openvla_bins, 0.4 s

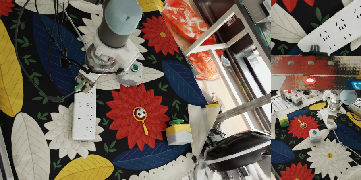R -163 -25 787, -39 39 83, -50 67 -55, 0. Camera 760, 39 -39 -83

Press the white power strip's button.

125 130 133 128 128 128 0
